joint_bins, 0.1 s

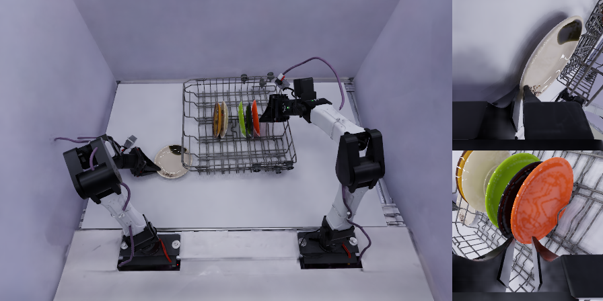R joints 11 108 81 -20 -35 8, 439 -109 138, 43 68 -59, 44 -73 -52, 27. L joints 28 107 54 -35 46 -3, 289 316 16, 34 -64 -69, 35 -59 72, 6. Camera -174 53 953, 50 -1 -87, -2 -100 0

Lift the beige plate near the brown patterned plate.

126 124 125 128 128 128 84 137 124 126 127 128 128 0
